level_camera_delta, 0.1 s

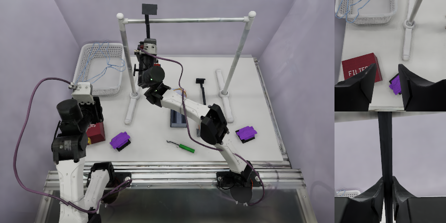R -74 545 640, 5 -39 92, 100 4 -3, 13. L -284 662 395, -2 43 90, 100 0 2, 39. Camera 956, 0 87 50, 100 0 0

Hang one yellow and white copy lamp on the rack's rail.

R487524515498497495487 L500500500500500500501
